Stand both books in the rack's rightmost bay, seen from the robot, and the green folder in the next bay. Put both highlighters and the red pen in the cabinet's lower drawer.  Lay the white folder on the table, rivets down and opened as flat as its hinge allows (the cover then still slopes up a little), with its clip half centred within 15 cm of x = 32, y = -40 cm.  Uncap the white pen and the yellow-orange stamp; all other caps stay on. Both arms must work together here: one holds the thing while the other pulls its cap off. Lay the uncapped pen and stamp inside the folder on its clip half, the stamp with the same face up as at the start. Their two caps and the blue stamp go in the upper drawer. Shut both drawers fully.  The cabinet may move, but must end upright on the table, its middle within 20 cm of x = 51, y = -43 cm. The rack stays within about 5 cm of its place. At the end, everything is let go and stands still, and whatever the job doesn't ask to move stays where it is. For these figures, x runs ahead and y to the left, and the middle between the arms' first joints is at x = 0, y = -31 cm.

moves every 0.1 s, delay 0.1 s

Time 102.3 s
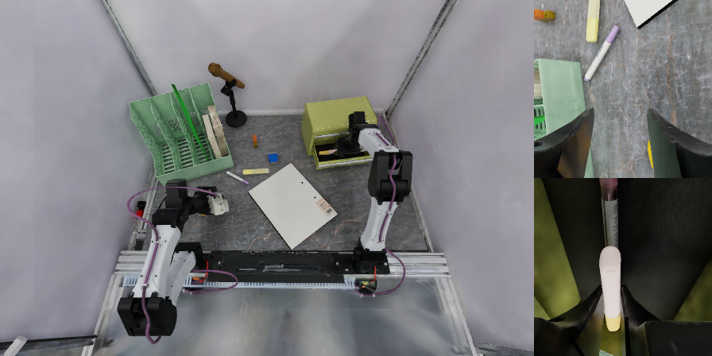C561 R570727410499593537510537407014 L447707348564557551511559420047

R500497501501500500514
R500497501
R500497501
R500497501
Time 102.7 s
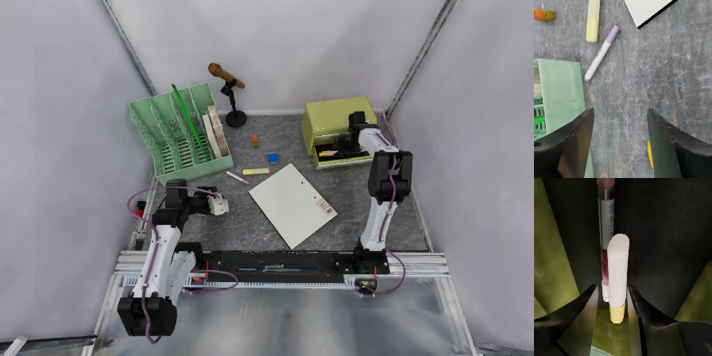C561 R570727410499593537510537408028 L447707348564557551511559420047

R500498501
hold
hold
R500502495497500500500
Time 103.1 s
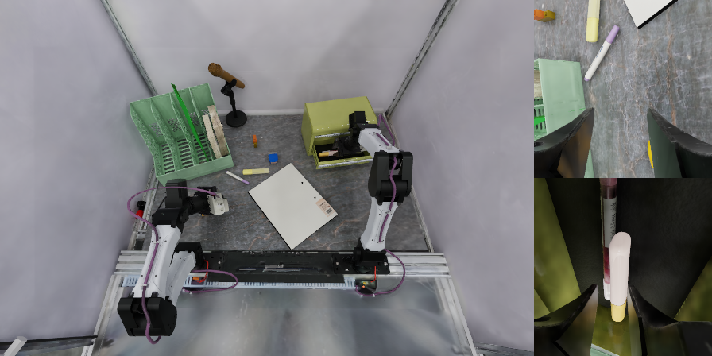C561 R570727411499593537510537408028 L447707348564557551511559420047

R500504489494500500500
R498484487496497500500
R497463487499494500500
R487444486505484499500
R478434483510475499500
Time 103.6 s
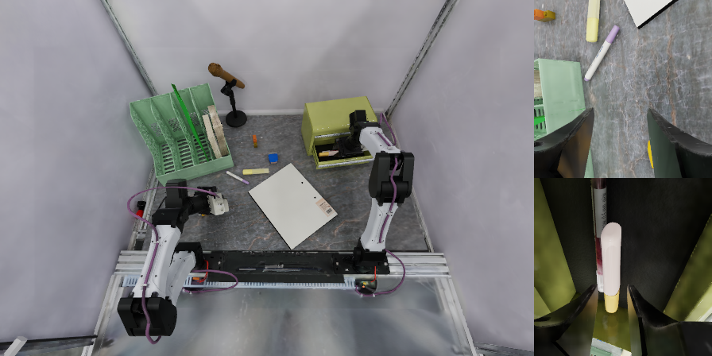C561 R570722408499594535513535407028 L447707348564557551511559420047

R465447477511465498500
R456465474509459497500
R447484475508454496505
R444498475506452495505
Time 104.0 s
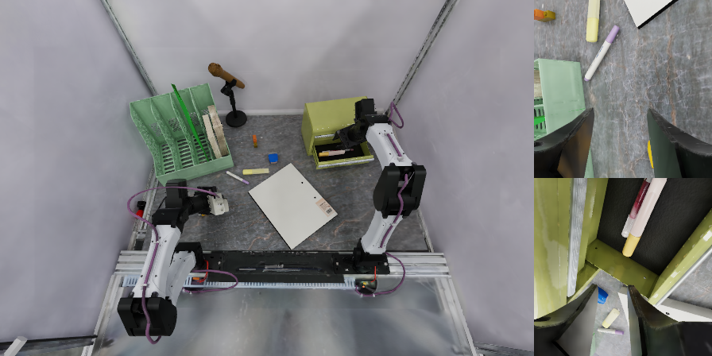C561 R564702404492587548539547421029 L447707348564557551511559420047

R446507477507452494505
R448507481509452494500
R447507485512452494500
R446506489514452494500
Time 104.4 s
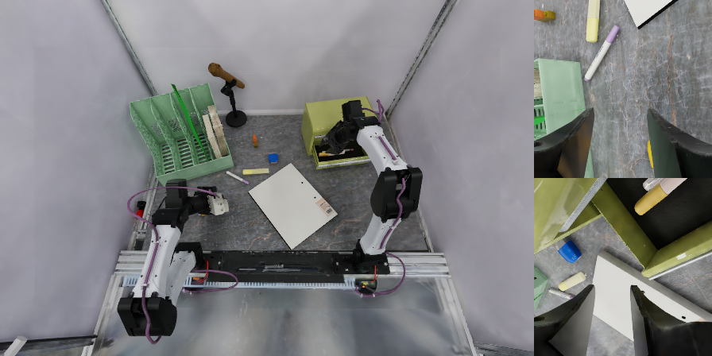C561 R549701397477586546572547448033 L447707348564557551511559420047

R445509490515452495505
R444511490515452495505
R444516490514451496506
R444521490513451496500
